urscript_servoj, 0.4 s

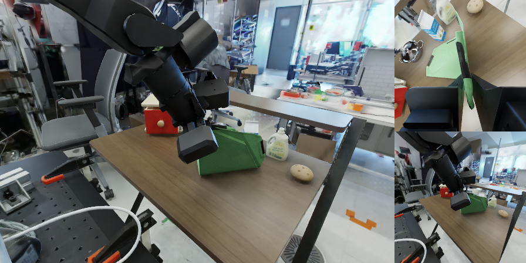R joints -10 121 92 -26 -2 30, 530 -88 125, 57 -6 -82, -54 -78 -31, 8. Camera 253 -336 311, 65 64 -41, 71 -71 2
servoj([-0.1783, 2.1132, 1.6123, -0.4603, -0.0390, 0.5200])
rq_move(233)

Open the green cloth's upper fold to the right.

servoj([-0.1700, 2.0208, 1.4061, -0.2893, -0.0665, 0.6778])
rq_move(230)
